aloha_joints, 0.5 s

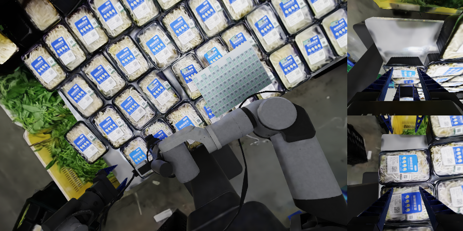R joints -68 -31 70 -107 -64 64 -95, 278 90 106, -2 48 -88, 100 3 0, 72. L joints -6 71 -12 -116 85 74 -29, 270 263 109, 1 -34 -94, 100 3 0, 70. Camera 428 -110 828, -10 7 -99, -54 -84 0
[-0.108, 1.233, -0.205, -2.020, 1.485, 1.285, -0.500, 0.67, -1.181, -0.547, 1.225, -1.862, -1.118, 1.122, -1.653, 0.70]

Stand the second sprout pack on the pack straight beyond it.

[-0.091, 1.225, -0.207, -1.987, 1.486, 1.272, -0.463, 0.67, -1.179, -0.503, 1.242, -1.815, -1.097, 1.109, -1.654, 0.69]
